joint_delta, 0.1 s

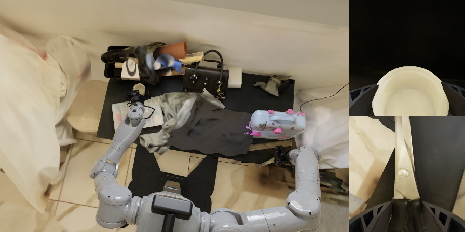R joints 22 -24 -74 -62 2 -42 38, 348 -572 36, -2 5 -100, 87 50 0, 32. L joints 73 -58 -65 -84 -54 23 37, 600 330 56, 83 24 -51, 28 -96 0, 77. Camera 191 17 1248, 23 5 -97, 20 -98 0

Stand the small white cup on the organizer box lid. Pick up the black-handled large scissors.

R618533474448505501586483 L524518475420477538541484
